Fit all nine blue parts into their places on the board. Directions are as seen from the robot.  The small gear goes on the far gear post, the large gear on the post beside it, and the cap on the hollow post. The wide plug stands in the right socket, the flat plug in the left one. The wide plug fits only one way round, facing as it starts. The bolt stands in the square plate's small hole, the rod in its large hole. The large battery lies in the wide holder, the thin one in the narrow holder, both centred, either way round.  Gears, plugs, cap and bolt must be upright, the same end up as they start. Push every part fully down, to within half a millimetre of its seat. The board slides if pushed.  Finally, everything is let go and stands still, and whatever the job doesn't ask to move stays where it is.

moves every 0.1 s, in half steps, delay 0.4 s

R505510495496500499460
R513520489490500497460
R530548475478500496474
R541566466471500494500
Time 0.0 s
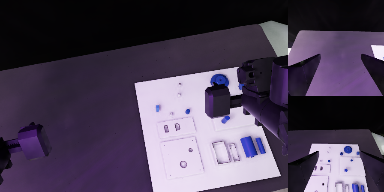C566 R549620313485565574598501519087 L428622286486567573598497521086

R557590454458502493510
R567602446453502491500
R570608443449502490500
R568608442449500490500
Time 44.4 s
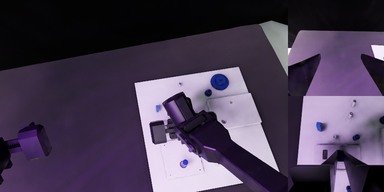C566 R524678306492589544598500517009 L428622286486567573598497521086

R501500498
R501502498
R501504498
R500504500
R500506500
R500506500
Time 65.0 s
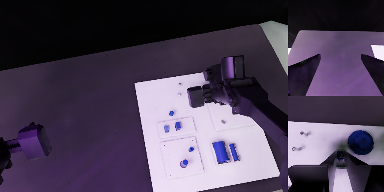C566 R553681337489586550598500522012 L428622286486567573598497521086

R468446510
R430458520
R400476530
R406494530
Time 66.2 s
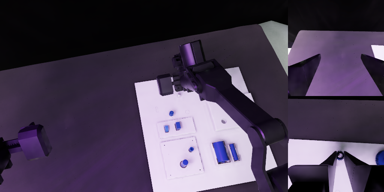C566 R529675344489586549598500522012 L428622286486567573598497521086

hold
hold
R500500500
R502502499
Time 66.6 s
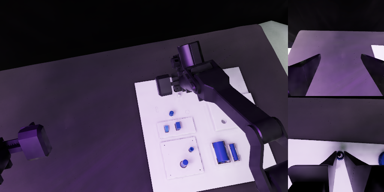C566 R528676344489586549598500522012 L428622286486567573598497521086

R501504498
R500504500
R500504500
R500506500
R500508500
R500508500
R501510498
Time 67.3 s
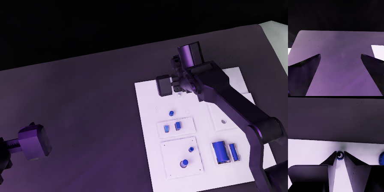C566 R529677344489586550598500522012 L428622286486567573598497521086

R501510498
R500510500
R498510499
R500510500
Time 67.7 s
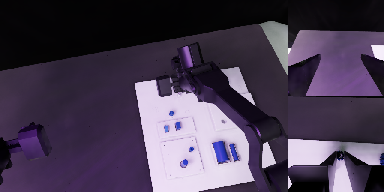C566 R529678344489586550598500522012 L428622286486567573598497521086

R500510500
R500510500
R500510500
R501508498
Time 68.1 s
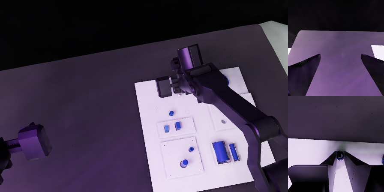C566 R529680344489586550598500522012 L428622286486567573598497521086

R501504498
hold
hold
hold
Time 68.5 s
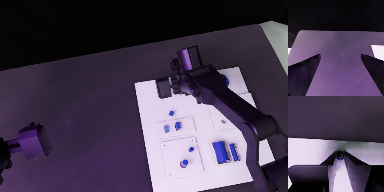C566 R528681344488586550598500522012 L428622286486567573598497521086

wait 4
R500498500500500500514
R500494500500500500513
R500498500498500499513
hold
R499494504
R499496502
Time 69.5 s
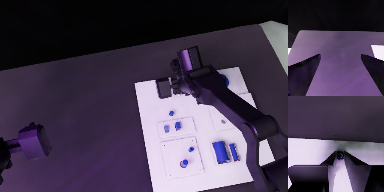C566 R529681344489586549598500522028 L428622286486567573598497521086

R499496502
hold
R499496504
hold
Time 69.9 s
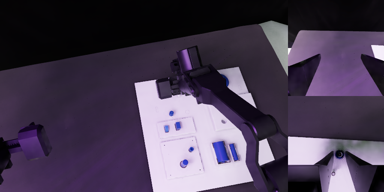C566 R529681344489587549598500522025 L428622286486567573598497521086

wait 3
R500488500
R501478498
R532464503502500501523
R565460506502500501523
R606476509501500498512
R626492508
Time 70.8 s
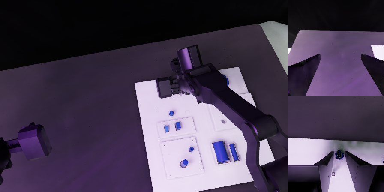C566 R529679344489586549598500522025 L428622286486567573598497521086

R622504509
R606508509
R567510506
R543516504
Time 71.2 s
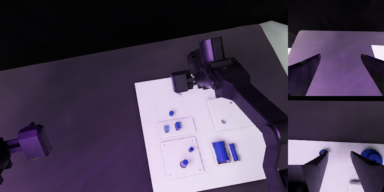C566 R547674346489586550598500521047 L428622286486567573598497521086

R518516503
R508516500
R500508500
hold
